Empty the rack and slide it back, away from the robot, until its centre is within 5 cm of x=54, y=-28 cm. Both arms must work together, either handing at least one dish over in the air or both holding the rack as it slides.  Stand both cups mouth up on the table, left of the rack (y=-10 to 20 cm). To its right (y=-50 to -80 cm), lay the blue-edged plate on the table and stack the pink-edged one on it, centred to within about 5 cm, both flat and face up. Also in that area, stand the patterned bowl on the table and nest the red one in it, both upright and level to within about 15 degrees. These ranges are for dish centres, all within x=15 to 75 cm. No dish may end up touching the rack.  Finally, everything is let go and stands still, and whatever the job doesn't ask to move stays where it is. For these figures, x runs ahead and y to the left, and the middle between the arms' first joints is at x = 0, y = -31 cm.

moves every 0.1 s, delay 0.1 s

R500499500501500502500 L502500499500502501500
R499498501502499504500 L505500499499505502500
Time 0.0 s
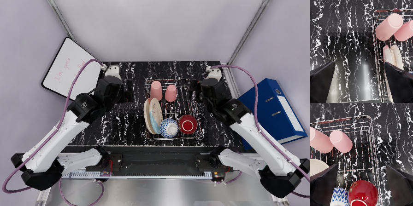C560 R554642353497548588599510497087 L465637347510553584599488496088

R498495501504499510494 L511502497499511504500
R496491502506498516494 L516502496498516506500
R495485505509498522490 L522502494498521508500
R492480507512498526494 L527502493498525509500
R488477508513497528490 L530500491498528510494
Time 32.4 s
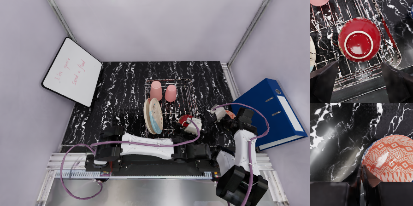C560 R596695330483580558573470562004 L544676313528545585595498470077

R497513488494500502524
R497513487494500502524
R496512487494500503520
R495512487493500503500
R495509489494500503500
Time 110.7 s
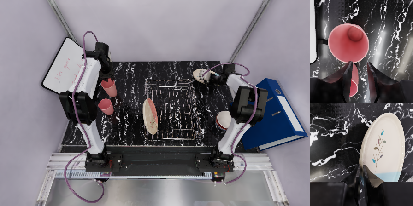C560 R588693404451569553526454585006 L431668391489589543599505517026

R508472534526484497494
R506470532523487497494
R502465528521489498494
R500464527519490499494
R499463526518491499494
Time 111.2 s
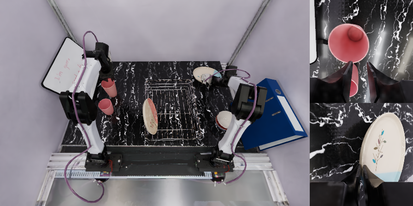C560 R592698408448565555516445582006 L431668391489589543599505517026

R500464526518491499494
R501465526518491499494
R501466525517491500494
R501465525517491500494
R499464523516493500494
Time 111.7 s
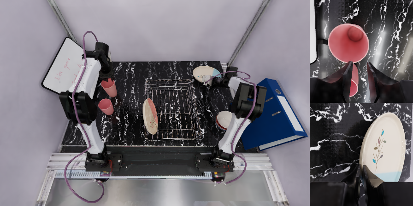C560 R594700410446564555512441580006 L431668391489589543599505517026

R498462522515493500494
R497461521514494501494
R497461521514494501494
R496461520514495501494
R496460519514495501494
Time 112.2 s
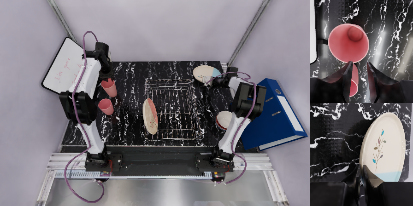C560 R594701411445563555510440579006 L431668391489589543599505517026

R496461519514495501494
R496463518513495501494
R497468515511496500494
R498478509509497500494
R499486504506498499494
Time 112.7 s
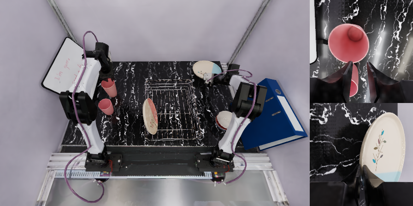C560 R593694415442558557509434575006 L431668391489589543599505517026

R500491502504499499494
R501493500503500498494
R501494500
R501494499
R501496499
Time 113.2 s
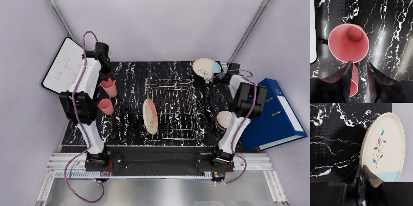C560 R593692416441556559508432572006 L431668391489589543599505517026

R501499498
R501504497
R501507497
R501507497497501500494
R501505499
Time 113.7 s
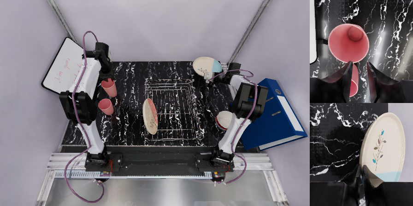C560 R593691416442555560507430571006 L431668391489589543599505517026

R501504500
R501504500
R501503500
R501503500
R501503500
R500512498497501500494
R499520497496501501494
R499531497496502501494
R498543496495503501494
R499550498496504501494
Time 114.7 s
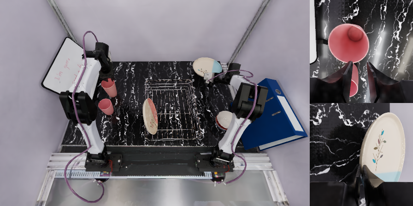C560 R593692415442556560507431572006 L431668391489589543599505517026

R500551500496504501494
R502545503498503501494
R501536504
R501526505
R499520505502500500494
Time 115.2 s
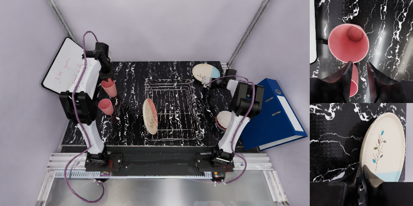C560 R594704414444558559510434574006 L431668391489589543599505517026

R499517504
R498516503501500500494
R498517501
R498518499
R498519499499500501514
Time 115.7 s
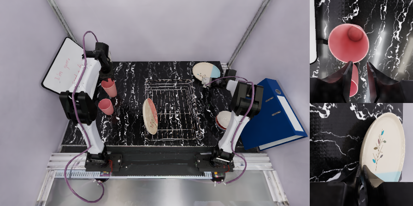C560 R594704416444556561510431572006 L431668391489589543599505517026

R497519498498500501511
R496520497498500501509
R495525491493501502500
R496528488491501503500
R496525488491501503500
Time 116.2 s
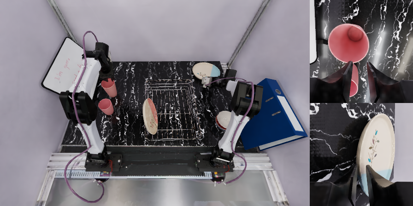C560 R595703419445553565508426567017 L431668391489589543599505517026

R497515488493501503500
R496509487493501502500
R495505481493501502500
R495497477494501502500
R495487474495501502506
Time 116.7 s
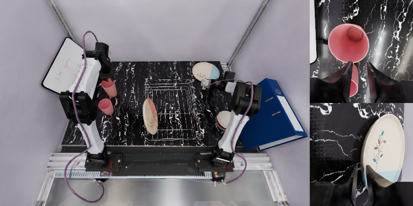C560 R594707416445555563508428569017 L431668391489589543599505517026

R495477472495501502506
R495463475496501502506
R493452478496502502500
R486447476492505504500
R479450472487508507500
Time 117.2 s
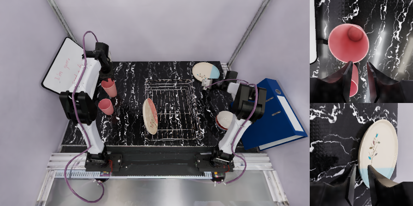C560 R593697411445554564508428568023 L431668391489589543599505517026

R469459466481513510500
R460468462477516511500
R461477460476518511500
R466484459475520511500
R475490462477520510500
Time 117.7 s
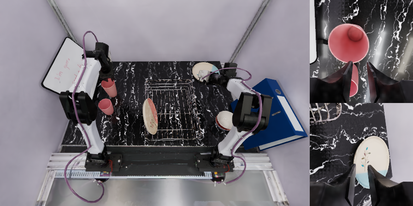C560 R579678403445555563521436574023 L431668391489589543599505517026

R478493462477521509500
R477493461478521508500
R476492461480520508500
R475490460481520508500
R476490460482520508500
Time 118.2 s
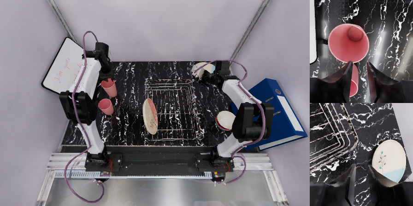C560 R566671394448559561539453579023 L431668391489589543599505517026

R477491460482521507500
R477492460483521507505
R478493459483521507505
R479493459483522507500
R490498468486519505500
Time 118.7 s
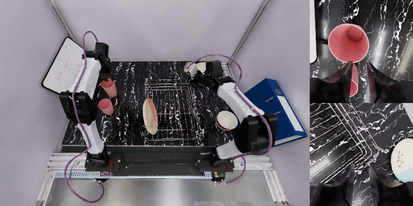C560 R552664382450562561555468577027 L431668391489589543599505517026

R490497469487519505500
R489496468488520505500
R483494464487520506500
R478492461488520507500
R480492461488522508500
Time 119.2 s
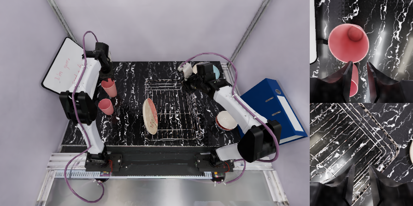C560 R541660372453564560567482572027 L431668391489589543599505517026

R484492465489523507500
R484492466489523508500
R484492467490523508500
R487491470491523508500
R485488471493523509500
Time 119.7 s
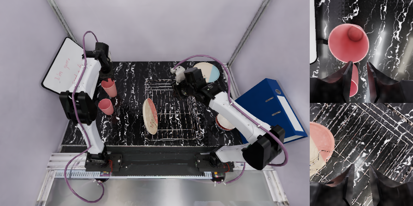C560 R528658359454566559578499562027 L431668391489589543599505517026

R484486471494524510500
R486485475495523509500
R485485475495524510500
R485484477496524511500
R487485480497524510500
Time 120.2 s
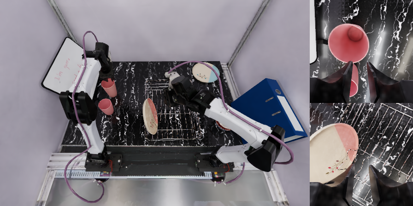C560 R516656347456567560586514548027 L431668391489589543599505517026

R485486479497523511500
R484487480497524512500
R484488482498523511500
R484492483498523510500
R486494487498523509500
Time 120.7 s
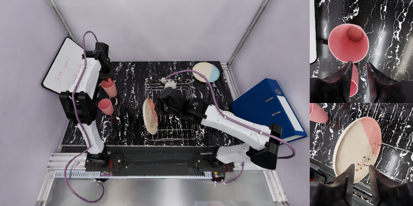C560 R504654335455564562589531533027 L431668391489589543599505517026

R489496490499522508500
R493495493500520507500
R501494500502517504500
R503493502502515503500
R504493503503513502500
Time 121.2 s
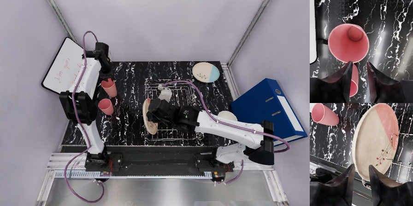C560 R495654327456562565589542520027 L431668391489589543599505517026

R502493502503512502500
R502494501503511501500
R503494502503511501500
R503494503503511500500
R505494504504510500500
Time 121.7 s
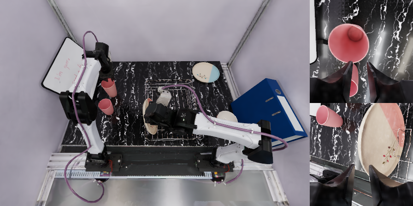C560 R492654325457561566587547514027 L431668391489589543599505517026

R506494505504510499500
R508494505504509499500
R508494507504509498500
R509494508504508497500
R510495508505507497500
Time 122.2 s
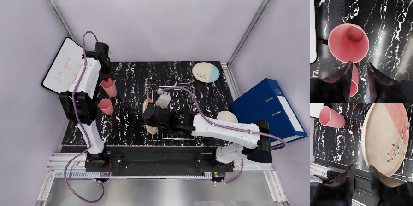C560 R491654323457560567586549511027 L431668391489589543599505517026

R511495508505507496500
R512495508505507496500
R512496507504507496500
R511496507504506497500
R509497506503505497500
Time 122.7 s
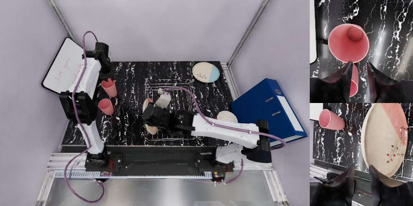C560 R491653324459560569587548509027 L431668391489589543599505517026

R507498505503503498500
R504498503
R501499501
hold
hold
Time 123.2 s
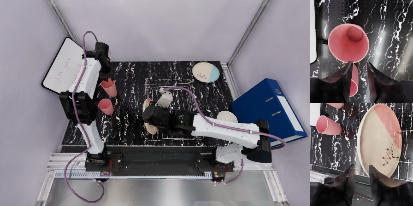C560 R493653326463559572588546507027 L431668391489589543599505517026

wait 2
R498502502
R497505505499500500500
R493509510
R490513515
R486516518
R485517520
R485516518
R485515516499497502500
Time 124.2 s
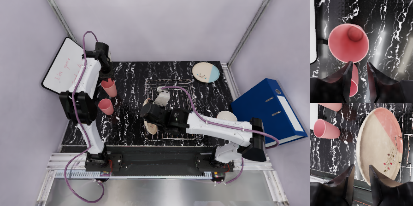C560 R491656330465559573589545506027 L431668391489589543599505517026

R487513514499497502500
R488512512499497502500
R490511508499497501500
R492510505499497501500
R494509503498497500500
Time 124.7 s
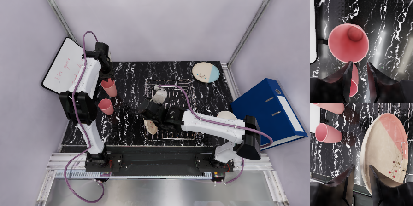C560 R488658334464558573588547506027 L431668391489589543599505517026

R496508502498497500500
R497509502498497500500
R497508502498497500500
R497508502498498500472
R498508502499498500472
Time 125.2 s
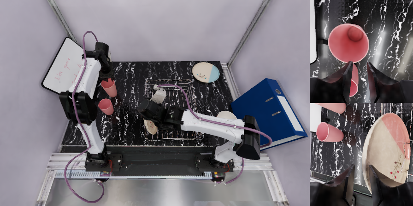C560 R487658335463558573588548507022 L431668391489589543599505517026

R499508500499499499482
R498505499499499500493
R500505498499499499493
R500505498499499499493
R500505498
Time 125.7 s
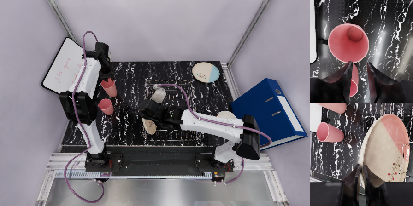C560 R486659335462557572587548508008 L431668391489589543599505517026

R501505498
R501501498
R500497498
R498486498
R496475498
R495462498
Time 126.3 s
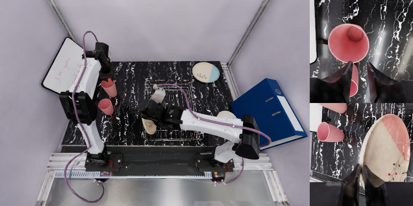C560 R486659335462558572588548508007 L431668391489589543599505517026

R495449498
R496436498
R494424501504501505493
R497429503506502507492
R503426506508502507492
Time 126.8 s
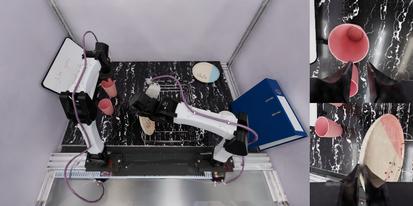C560 R483652334465566567591542507008 L431668391489589543599505517026

R508430508508501505492
R517432516510498500492
R526433523512494497492
R529444522512496497492
R538454528513495493492
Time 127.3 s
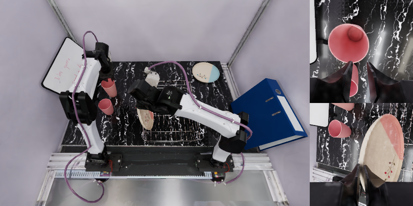C560 R483638337462565566591540512008 L431668391489589543599505517026

R541459528515492492492
R536457526515490494492
R538453529517489495492
R540450528518488495492
R539450525518488497492
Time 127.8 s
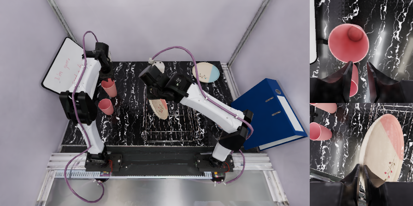C560 R495639348468570564595522522008 L431668391489589543599505517026

R540451526519488496492
R540454527519487495492
R535455526520487496492
R535457528520487496492
R535459530521486496492
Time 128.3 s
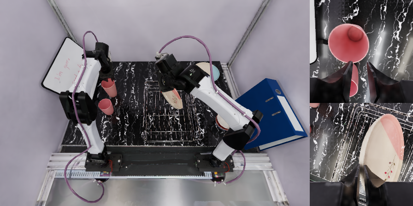C560 R510639357470572562593508536008 L431668391489589543599505517026

R533458530522486496492
R534459533523486496492
R533460533524486495492 L501500500
R532460534524485495492
R522455527524488498492
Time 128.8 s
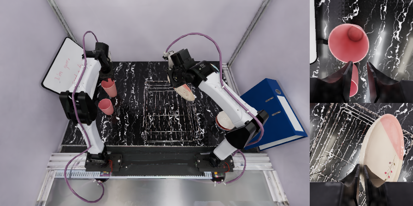C560 R524645367470575559586496550008 L431668391489589543599505517026

R521456528524488498492 L507500498502500500500
R522459529524487498492 L512501496503501500500
R528463533524486496492 L518500494504501500500
R524461529523490498492 L516495496505501500500
R524463530524489497492 L525490496509501500506
